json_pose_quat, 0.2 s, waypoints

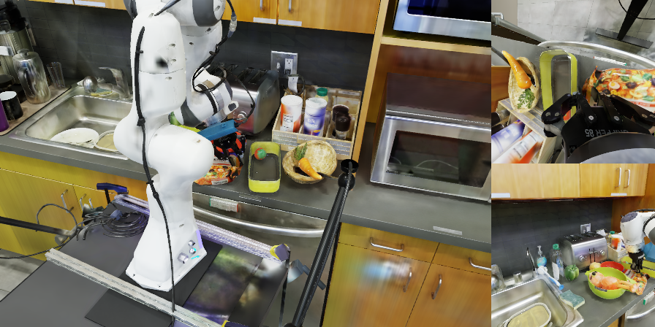R 378 -4 62, 4 -42 -91, -33 85 -41, 25. Camera -635 -503 897, 73 34 -60, 42 -91 0
{"arm": {"position": [0.378, -0.004, 0.062], "rotation": [0.016, 0.166, -0.962, 0.215], "gripper": 0.025}}

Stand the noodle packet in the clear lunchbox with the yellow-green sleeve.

{"arm": {"position": [0.379, -0.008, 0.055], "rotation": [0.016, 0.167, -0.962, 0.214]}}
